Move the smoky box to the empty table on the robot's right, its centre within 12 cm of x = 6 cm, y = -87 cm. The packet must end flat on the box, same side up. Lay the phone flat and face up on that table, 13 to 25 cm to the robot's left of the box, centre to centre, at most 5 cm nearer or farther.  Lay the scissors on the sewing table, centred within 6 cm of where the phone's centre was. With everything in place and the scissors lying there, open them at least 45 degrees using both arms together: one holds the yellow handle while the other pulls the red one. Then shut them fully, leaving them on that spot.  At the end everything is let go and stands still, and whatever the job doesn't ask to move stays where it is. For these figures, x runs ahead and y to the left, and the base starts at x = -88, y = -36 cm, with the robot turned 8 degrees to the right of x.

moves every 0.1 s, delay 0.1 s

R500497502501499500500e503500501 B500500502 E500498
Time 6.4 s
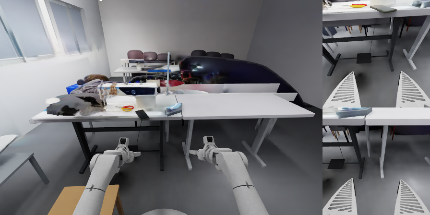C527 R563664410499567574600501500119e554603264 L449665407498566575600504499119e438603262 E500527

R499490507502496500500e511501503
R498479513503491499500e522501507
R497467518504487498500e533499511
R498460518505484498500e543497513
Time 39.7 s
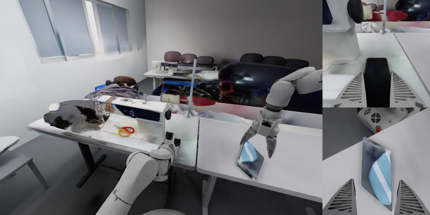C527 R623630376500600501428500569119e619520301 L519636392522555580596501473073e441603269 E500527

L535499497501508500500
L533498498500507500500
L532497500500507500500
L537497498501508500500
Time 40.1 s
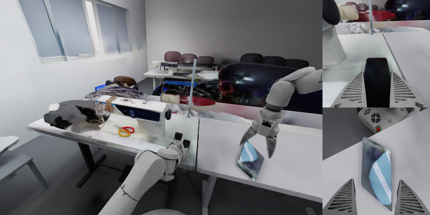C527 R623630376500600501428500569119e619520301 L532636391530555578593501463073e443602274 E500527

L535498497501508500500
L534497499501507499500
L535496499501508499500
L534496498500507500500e506491520
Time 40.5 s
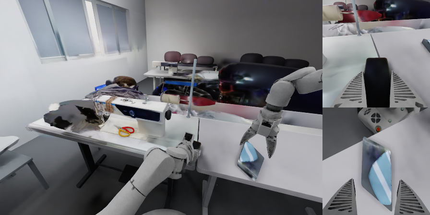C527 R623630376500600501428500569119e619520301 L546637388539555574588501453073e446599280 E500527

L533496499501507500500
L536496500501508500500
L534496500501507499500
L534498499501507499500
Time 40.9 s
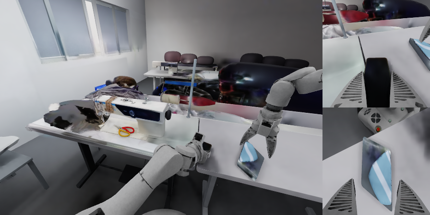C527 R623630376500600501428500569119e619520301 L560637387546556569582502443073e449596287 E500527

L536501498500508499500
L524500500500505500500
L514503502501503500500
L511510501
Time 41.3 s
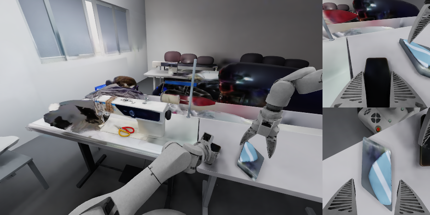C527 R623630376500600501428500569119e619520301 L571638386552556565577501436073e453593292 E500527

L506510501
L503504501
L502500501501500499528
L502499500500501499528
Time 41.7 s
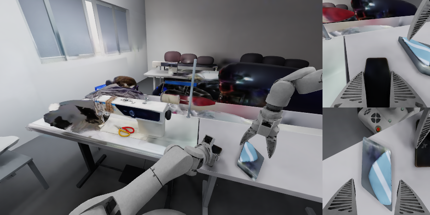C527 R623630376500600501428500569119e619520301 L573641386553555564577502436077e454592292 E500527

L501500500500501500518
hold
L499502500
L499502499
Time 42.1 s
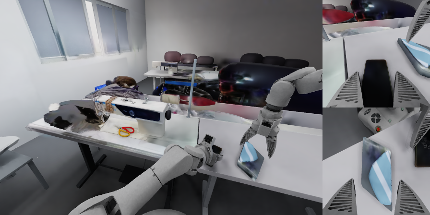C527 R623630376500600501428500569119e619520301 L573640386554555564576501435099e454592292 E500527

hold
L500488500
L500475500
L500465501
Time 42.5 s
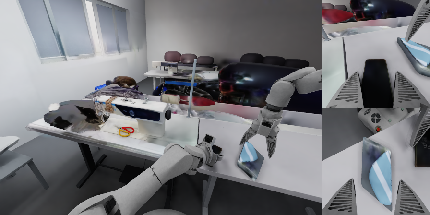C527 R623630376500600501428500569119e619520301 L573639386553555564576502435099e454592293 E500527

L501463500
L502465500500500499494
L502468500500500499494
L501481500500500500488
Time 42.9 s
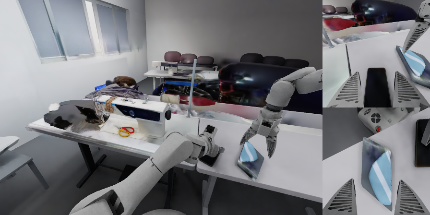C527 R623630376500600501428500569119e619520301 L573626386554555564576501435095e455590294 E500527

L501492500500500500488
L500497500500500500488
L500498501500499500488
L500498501500499500488
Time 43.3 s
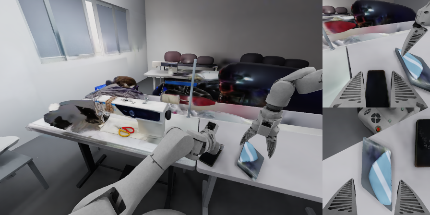C527 R623630376500600501428500569119e619520301 L573623386553555564576502435075e456590295 E500527

L500498500500500499488
L500500500500500500488
L500500500500500500488
L500500500500500500488
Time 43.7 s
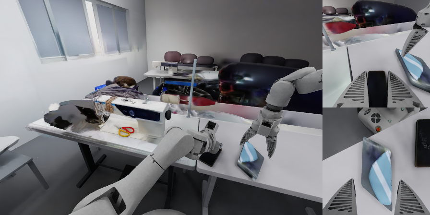C527 R623630376500600501428500569119e619520301 L573622386553555564576502435057e456590295 E500527

L500500500500500500488
L500500500500500500488
L500500500500500500488
L500500500500500500488
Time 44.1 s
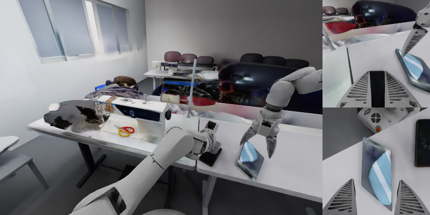C527 R623630376500600501428500569119e619520301 L573622386553555564576502435035e456590295 E500527

L500500500500500500489
L500500500500500500494
hold
hold
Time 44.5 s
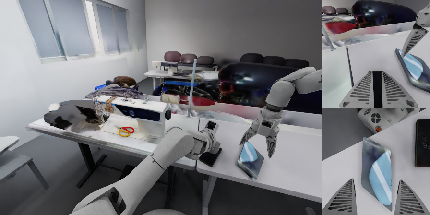C527 R623630376500600501428500569119e619520301 L573622386553555564576502435021e456590295 E500527

hold
L502498500e499499501
L508493498502502499500e497496506
L515486497505505499500e493491512
L518481497507507499500e488486518
